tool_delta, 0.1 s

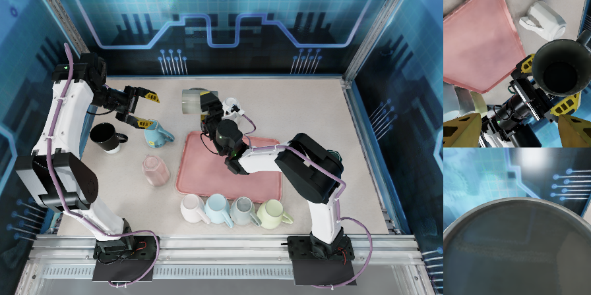R -65 629 533, -41 -9 91, -7 100 7, 79. L -210 587 463, 71 68 19, 34 -57 75, 60. Camera 850, -1 87 50, 100 1 0

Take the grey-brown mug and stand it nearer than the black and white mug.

R500482486510504519477 L489521517491483508501
